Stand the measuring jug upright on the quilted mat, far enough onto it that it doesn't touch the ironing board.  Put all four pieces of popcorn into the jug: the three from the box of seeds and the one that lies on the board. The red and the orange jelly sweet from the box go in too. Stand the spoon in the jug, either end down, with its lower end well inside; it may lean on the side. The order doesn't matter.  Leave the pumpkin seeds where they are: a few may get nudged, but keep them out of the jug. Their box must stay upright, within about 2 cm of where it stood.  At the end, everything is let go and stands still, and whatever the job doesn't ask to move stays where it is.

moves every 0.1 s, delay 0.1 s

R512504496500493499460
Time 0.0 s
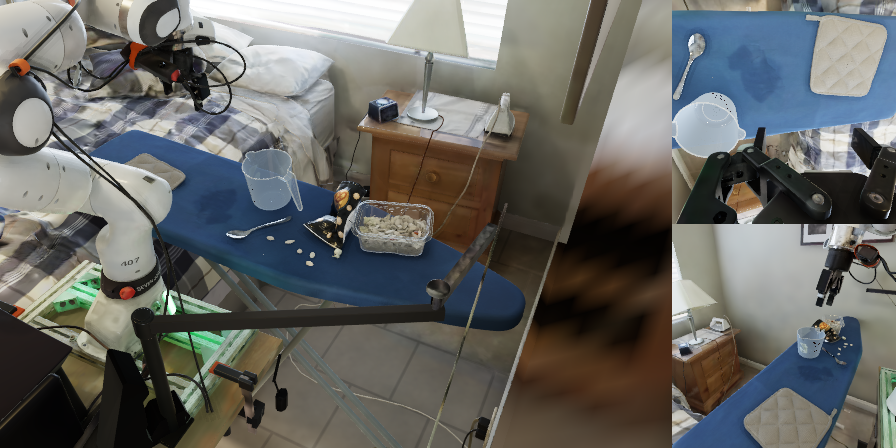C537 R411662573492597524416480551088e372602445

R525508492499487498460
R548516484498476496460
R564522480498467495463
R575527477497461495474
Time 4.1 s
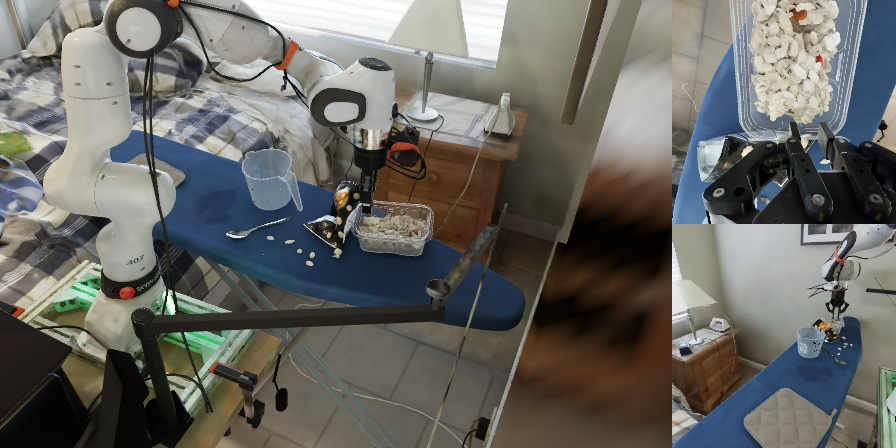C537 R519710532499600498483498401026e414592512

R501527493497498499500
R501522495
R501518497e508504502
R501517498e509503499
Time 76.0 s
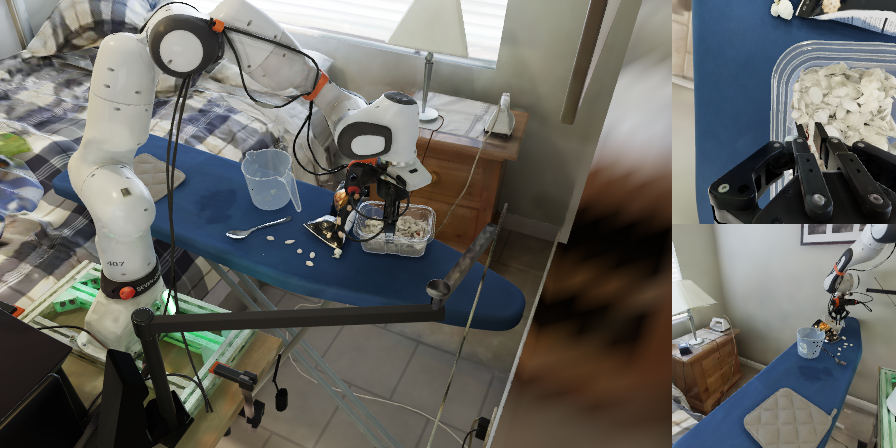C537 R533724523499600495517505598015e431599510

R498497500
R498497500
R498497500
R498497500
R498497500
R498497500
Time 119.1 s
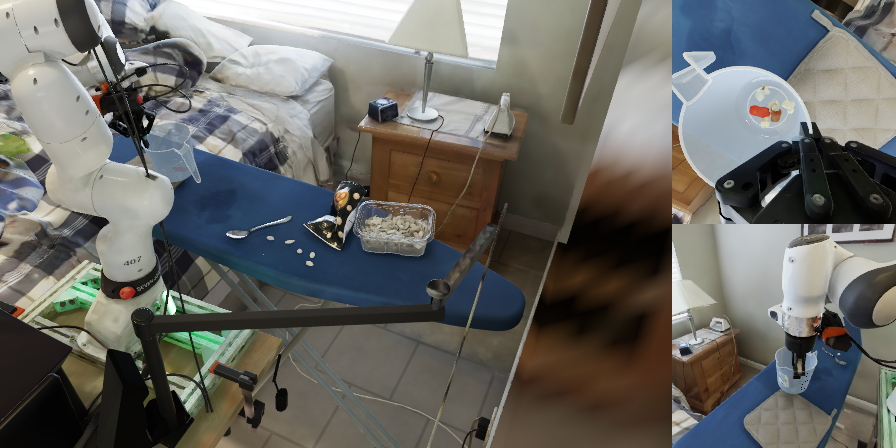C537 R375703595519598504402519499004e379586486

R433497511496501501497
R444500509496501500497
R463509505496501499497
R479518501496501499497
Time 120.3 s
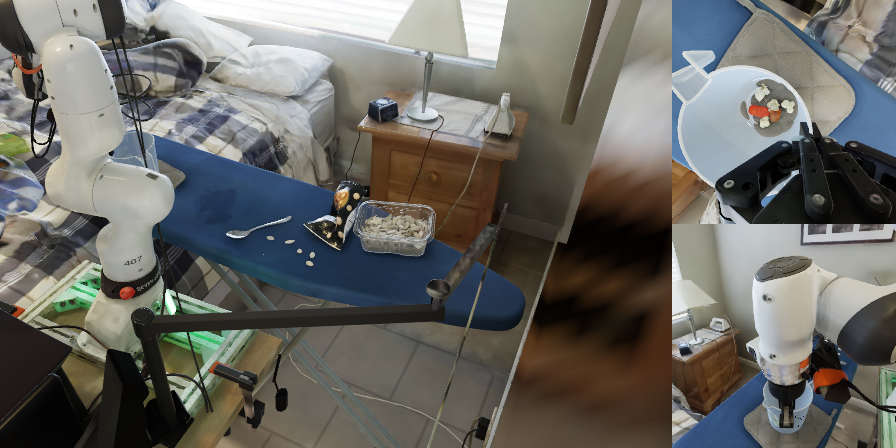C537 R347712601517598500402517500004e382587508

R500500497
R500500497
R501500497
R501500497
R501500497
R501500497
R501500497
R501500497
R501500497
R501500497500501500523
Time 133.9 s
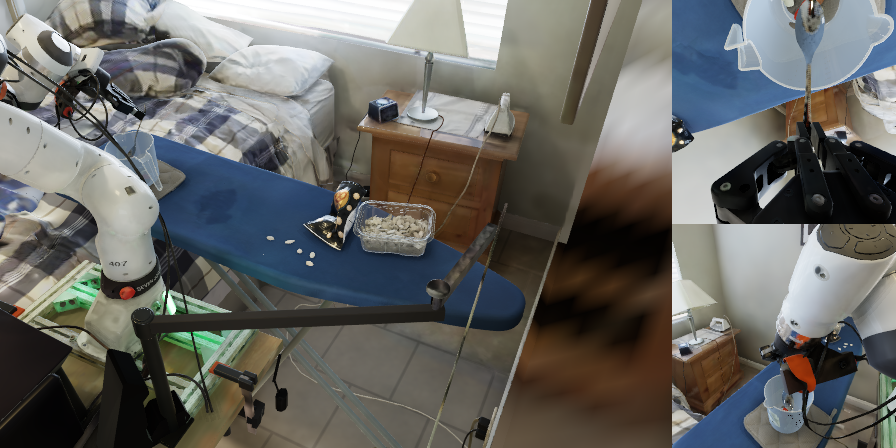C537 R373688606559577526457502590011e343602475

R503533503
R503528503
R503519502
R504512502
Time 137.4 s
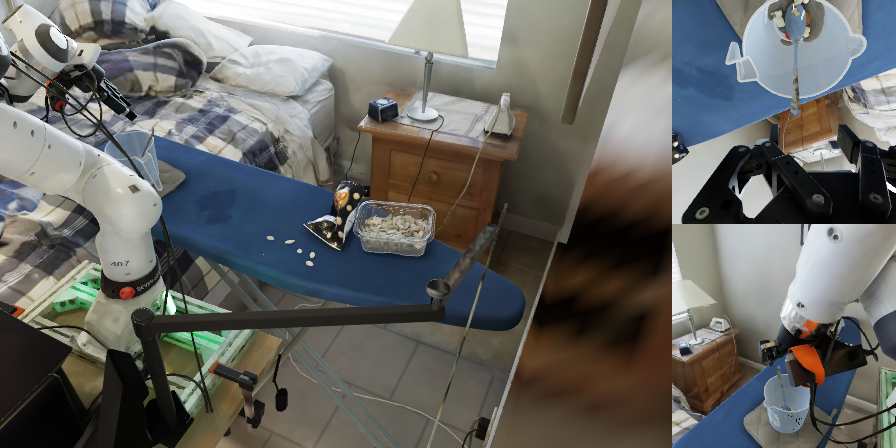C537 R368680604548584526456498590069e348600471

R497466498484500524514
R496478499486500520505
R495491499490499513500
R495499497493499508500
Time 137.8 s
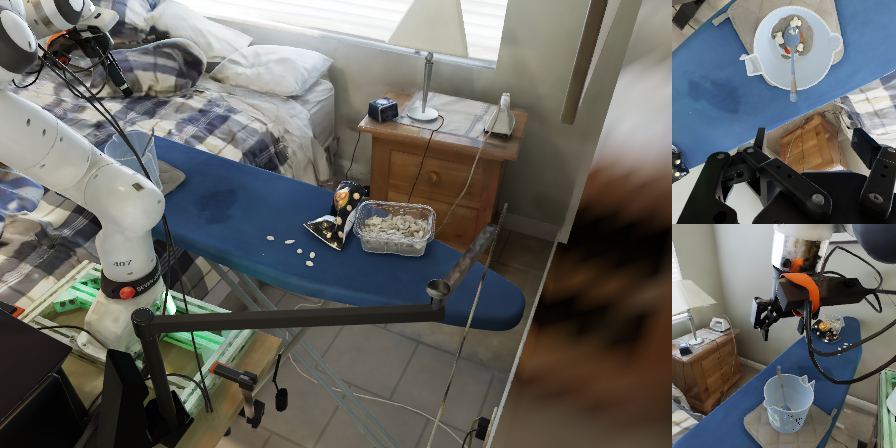C537 R368667604528595516456498590087e357594474

R495503496495500504500
R497504495496500502500
R498503495496500501500
R500502495496501501500
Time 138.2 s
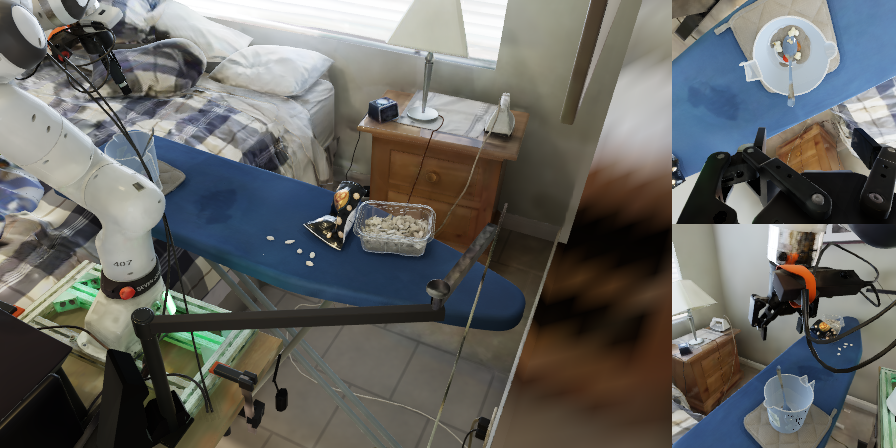C537 R367667604524596514455498589087e360593476

R501502497497501501500
hold
hold
hold
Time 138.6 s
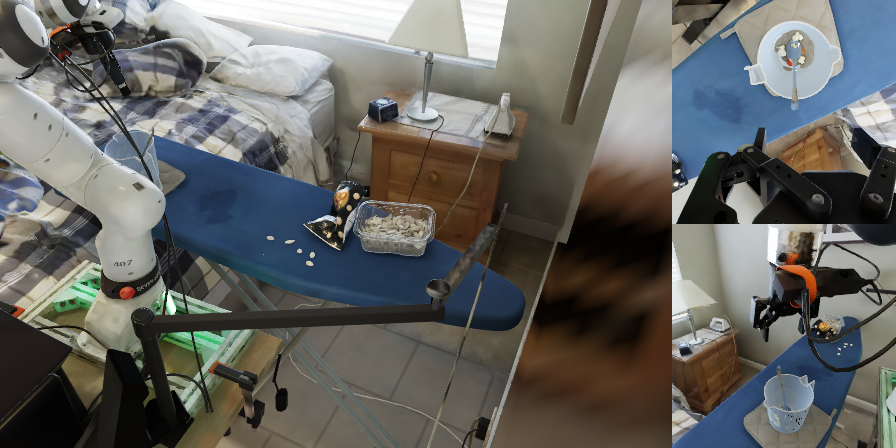C537 R367668603523597511456500590087e360592476

hold
hold
hold
hold
hold
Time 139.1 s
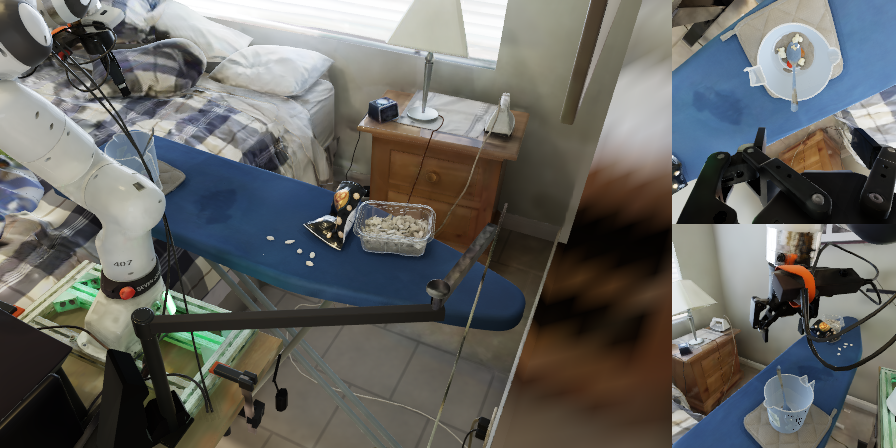C537 R366668604522597511455500590087e361592477

hold
hold
hold
hold
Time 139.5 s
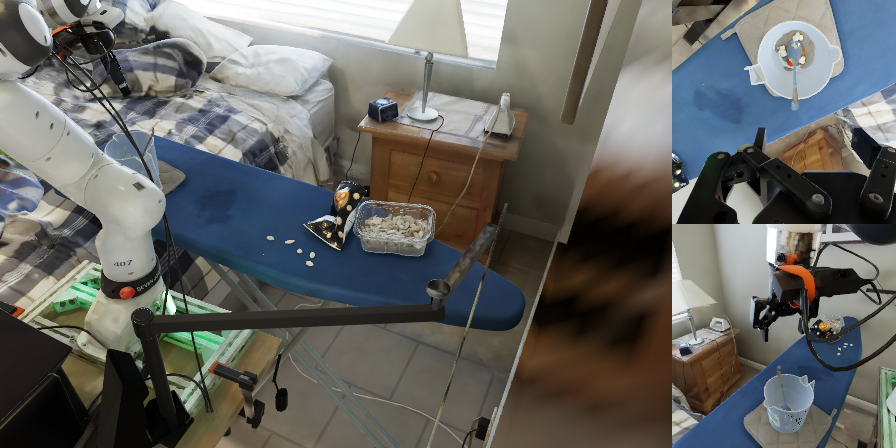C537 R367668604523597511456500590087e361592477

hold
hold
hold
hold
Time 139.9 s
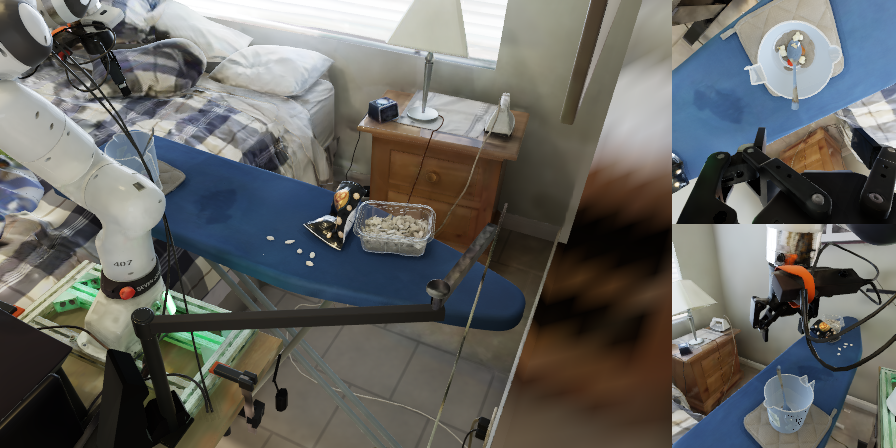C537 R367668604523597511456500590087e361592477

hold
hold
hold
hold
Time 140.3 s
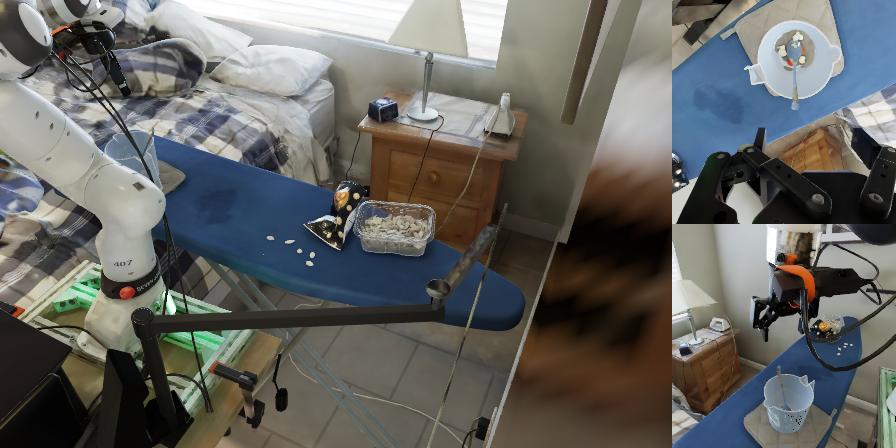C537 R367668604523597511456500590087e361592477

hold
hold
hold
hold
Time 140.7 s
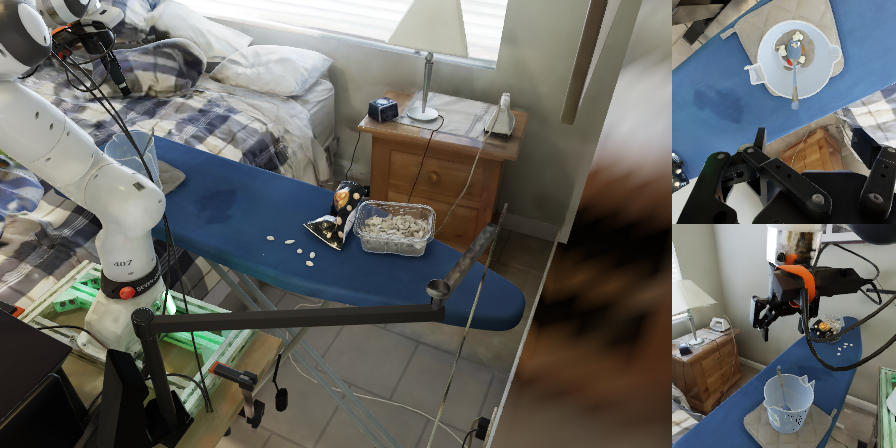C537 R367667604523597511456500590087e361592477

done
